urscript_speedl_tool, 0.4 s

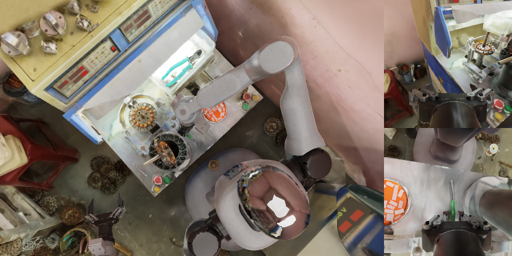R -36 1330 154, -7 98 -18, -64 -18 -75, 22. L -333 1177 -103, -17 58 79, 98 0 21, 101. Camera 1344, -1 99 13, 100 1 0

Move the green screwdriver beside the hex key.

speedl(in_tool([-0.002, 0.001, -0.002, 0.00, 0.01, 0.00]), a=5) # right
rq_move(255) # right
speedl(in_tool([0.000, 0.000, 0.000, 0.00, 0.00, 0.00]), a=5) # left
rq_move(0) # left
